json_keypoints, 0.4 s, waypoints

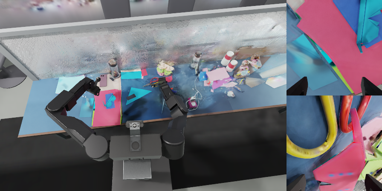R 679 -255 41, 74 -22 -64, 67 20 71, 68. L 502 356 177, 0 -1 -100, -51 -86 1, 64. Camera -165 -48 1314, 48 0 -88, -4 -100 -2
{"right": {"points": [590.5, -228.6, 117.7, 649.7, -263.7, 10.1, 708.8, -246.5, 72.8]}, "left": {"points": [502.3, 356.5, 296.6, 480.5, 319.7, 176.9, 523.2, 391.7, 176.2]}}

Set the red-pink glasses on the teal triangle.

{"right": {"points": [590.5, -228.6, 117.7, 649.5, -264.0, 9.9, 708.9, -246.7, 72.9]}, "left": {"points": [500.4, 371.8, 303.8, 479.9, 335.6, 183.6, 522.2, 408.5, 184.0]}}
